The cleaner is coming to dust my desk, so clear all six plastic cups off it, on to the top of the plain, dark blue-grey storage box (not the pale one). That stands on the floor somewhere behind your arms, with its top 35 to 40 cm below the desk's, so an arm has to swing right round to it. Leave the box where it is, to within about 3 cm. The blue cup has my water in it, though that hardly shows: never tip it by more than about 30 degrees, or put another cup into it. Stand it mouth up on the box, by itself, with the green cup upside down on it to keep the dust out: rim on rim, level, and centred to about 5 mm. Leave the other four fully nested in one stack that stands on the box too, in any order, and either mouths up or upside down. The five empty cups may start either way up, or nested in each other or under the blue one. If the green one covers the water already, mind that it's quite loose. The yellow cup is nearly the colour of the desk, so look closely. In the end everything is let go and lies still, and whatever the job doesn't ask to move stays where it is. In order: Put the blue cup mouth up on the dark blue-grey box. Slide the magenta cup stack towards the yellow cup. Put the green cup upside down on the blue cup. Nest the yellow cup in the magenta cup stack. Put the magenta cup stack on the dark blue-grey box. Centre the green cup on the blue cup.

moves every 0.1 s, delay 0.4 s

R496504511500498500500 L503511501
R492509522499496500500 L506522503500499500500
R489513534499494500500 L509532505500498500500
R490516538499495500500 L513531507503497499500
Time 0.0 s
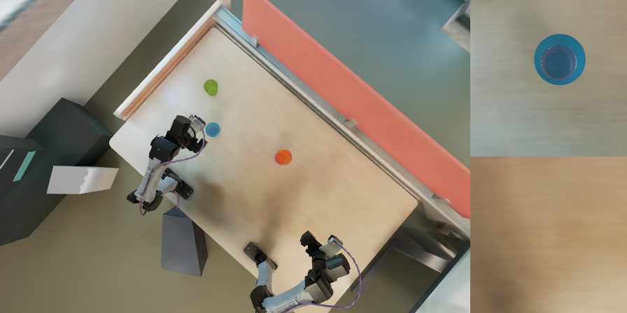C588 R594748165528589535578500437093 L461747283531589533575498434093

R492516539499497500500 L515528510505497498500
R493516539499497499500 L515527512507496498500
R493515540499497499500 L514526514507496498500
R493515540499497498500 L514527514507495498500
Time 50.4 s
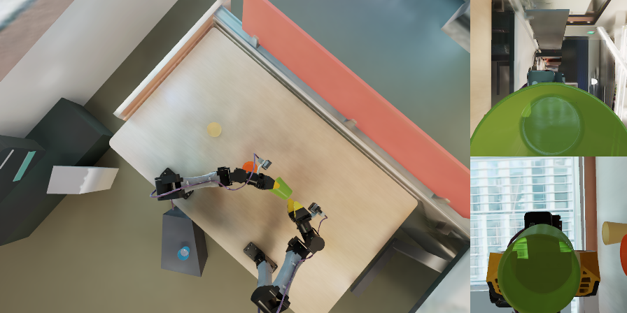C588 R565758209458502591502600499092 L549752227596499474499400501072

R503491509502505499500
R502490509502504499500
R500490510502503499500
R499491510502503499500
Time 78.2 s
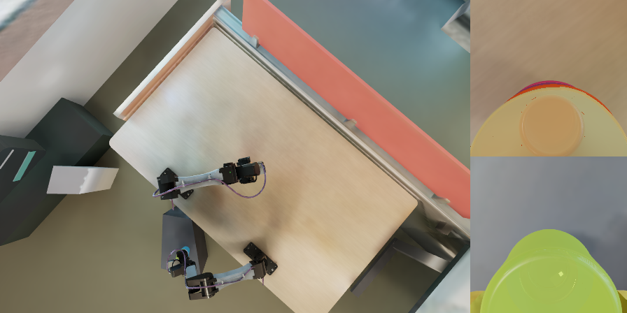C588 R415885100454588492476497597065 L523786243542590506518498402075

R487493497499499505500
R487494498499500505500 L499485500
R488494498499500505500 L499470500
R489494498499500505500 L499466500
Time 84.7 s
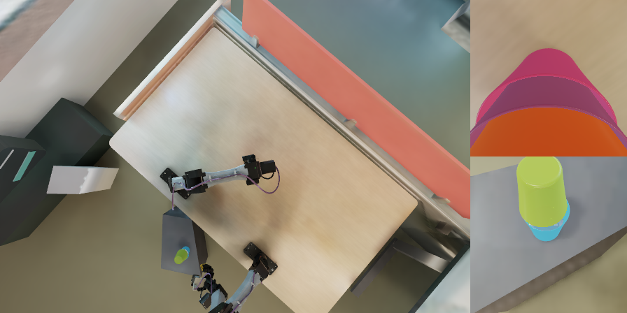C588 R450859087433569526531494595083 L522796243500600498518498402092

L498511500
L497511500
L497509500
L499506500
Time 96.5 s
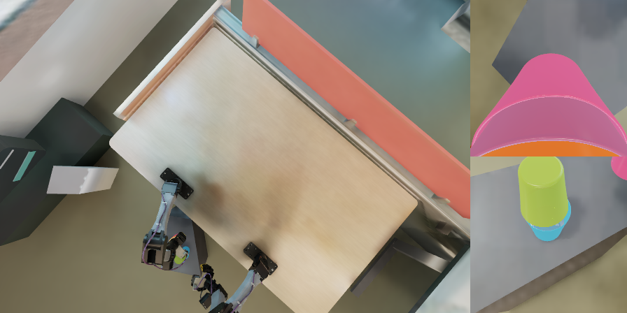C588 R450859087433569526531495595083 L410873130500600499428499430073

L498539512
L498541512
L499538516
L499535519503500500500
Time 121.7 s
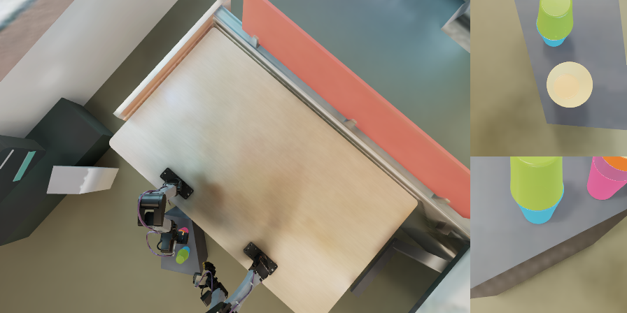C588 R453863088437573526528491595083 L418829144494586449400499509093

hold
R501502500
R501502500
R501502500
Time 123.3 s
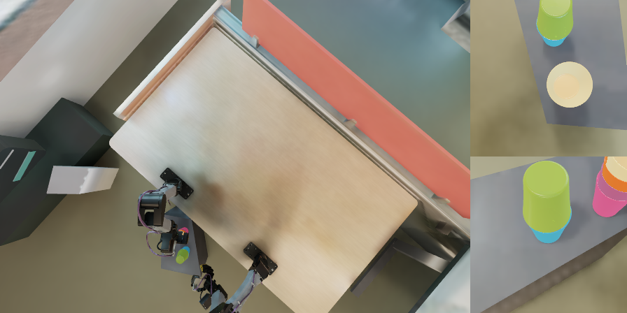C588 R450858087432569526531495595083 L418829144494586449400499509093

done
